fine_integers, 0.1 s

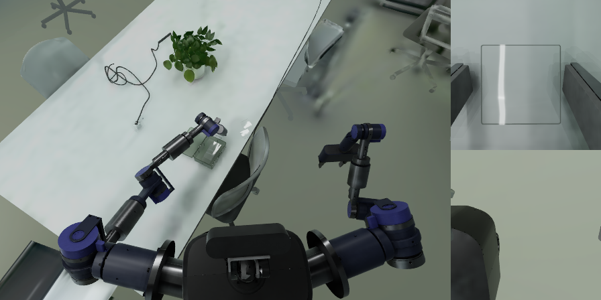R 421 -470 117, 2 -1 -100, -1 -100 1, 90. L 718 60 17, 35 -23 -91, -54 -84 0, 56. Camera -91 33 1286, 47 0 -88, -5 -100 -2
42073,-47030,11720,31332,-142,323,8953,71754,5970,1687,28344,-8319,6217,5556

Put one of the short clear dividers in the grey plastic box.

41979,-47227,11623,31319,-154,301,8952,71660,5968,1626,28335,-8367,6233,4920
